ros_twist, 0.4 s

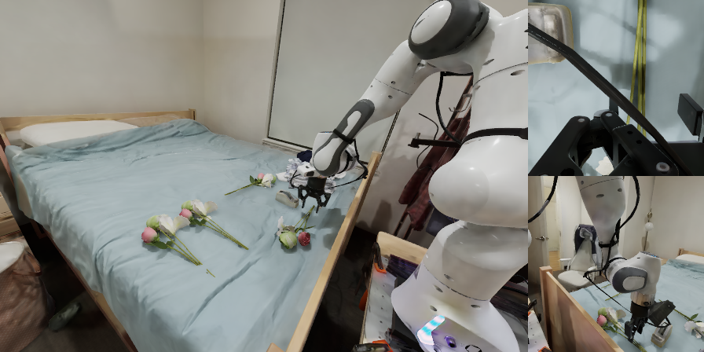R 402 -276 59, -1 1 -100, -99 -11 1, 60. Camera 192 477 537, 48 -77 -42, -82 -57 10

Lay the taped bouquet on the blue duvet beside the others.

twist: {linear: {x: 0.000, y: 0.002, z: -0.050}, angular: {x: 0.00, y: 0.00, z: 0.00}}
gripper: {position: 0.060}
